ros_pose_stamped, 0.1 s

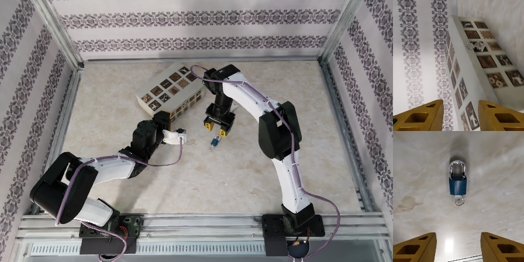R 318 -59 90, -26 14 -96, -50 -87 1, 35. L 353 115 131, 88 -34 -32, -32 4 -95, 26. Camera -163 -4 953, 49 2 -87, 0 -100 -2
right_pose: {position: {x: 0.3182, y: -0.0595, z: 0.0902}, orientation: {x: -0.956, y: 0.254, z: 0.144, w: 0.033}}
right_gripper: {position: 0.0351}
left_pose: {position: {x: 0.3526, y: 0.1150, z: 0.1306}, orientation: {x: -0.485, y: 0.651, z: -0.494, w: 0.311}}
left_gripper: {position: 0.0259}

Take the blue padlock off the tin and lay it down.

right_pose: {position: {x: 0.3190, y: -0.0594, z: 0.0856}, orientation: {x: -0.955, y: 0.254, z: 0.147, w: 0.031}}
right_gripper: {position: 0.0364}
left_pose: {position: {x: 0.3525, y: 0.1150, z: 0.1305}, orientation: {x: -0.486, y: 0.651, z: -0.493, w: 0.311}}
left_gripper: {position: 0.0261}
